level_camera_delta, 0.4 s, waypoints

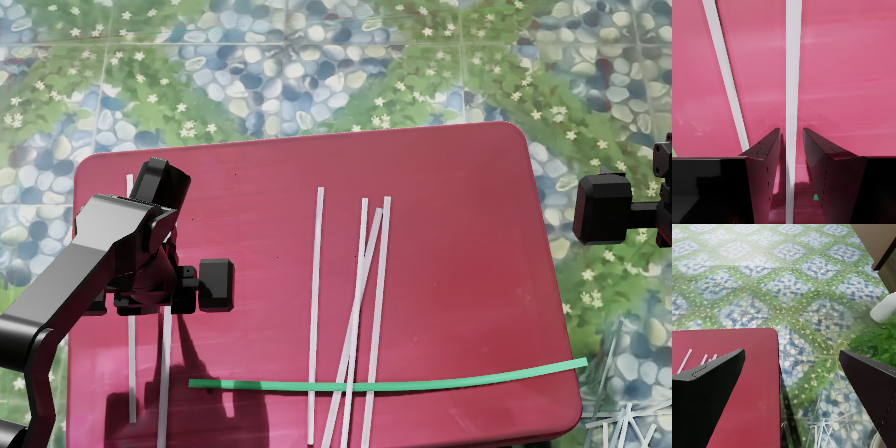R 309 678 327, -3 64 77, 100 0 4, 86. L -216 941 269, -1 100 -4, 100 1 3, 20. Camera 957, 0 93 38, 100 0 0

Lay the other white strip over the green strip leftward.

L501494500500500500499
